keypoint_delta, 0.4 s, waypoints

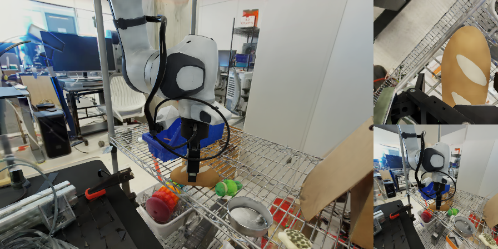R 26 308 441, -1 100 -1, 3 1 100, 89. Camera 352, 1 35 94, 100 -4 0

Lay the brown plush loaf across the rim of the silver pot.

R507521509502502541503500461
